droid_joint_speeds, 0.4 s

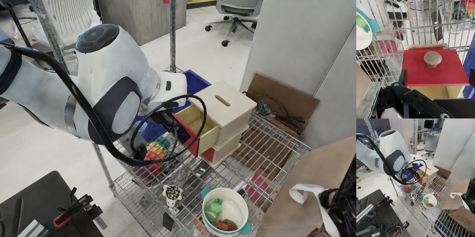R joints 16 16 -10 -133 -15 172 25, 620 79 217, 42 -2 -91, 6 100 0, 88. Camera 349 -229 699, 46 50 -73, 75 -67 2

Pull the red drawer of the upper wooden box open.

done
